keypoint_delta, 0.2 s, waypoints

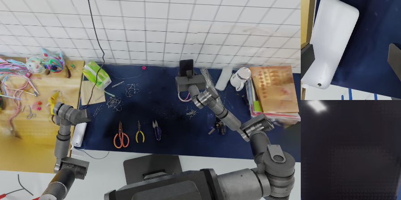R 208 1172 533, -6 61 79, 99 -3 10, 79. L -378 1185 241, 0 100 0, 98 0 21, 61. Camera 1287, 0 95 30, 100 0 0

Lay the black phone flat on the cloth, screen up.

R507500506527511488443507496 L500500500496500499505500501
